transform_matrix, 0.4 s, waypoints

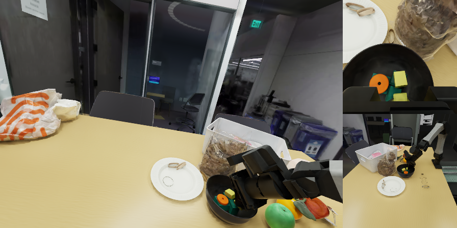R 331 181 60, 63 4 -77, 30 -93 20, 23. Camera 16 508 451, 94 -12 -33, -7 -98 17
matrix: 0.715 0.296 0.634 0.331 0.354 -0.935 0.037 0.181 0.604 0.198 -0.772 0.060; gripper: 0.023

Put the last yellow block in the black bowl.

matrix: 0.709 0.280 0.647 0.338 0.340 -0.940 0.035 0.184 0.618 0.195 -0.762 0.064; gripper: 0.000
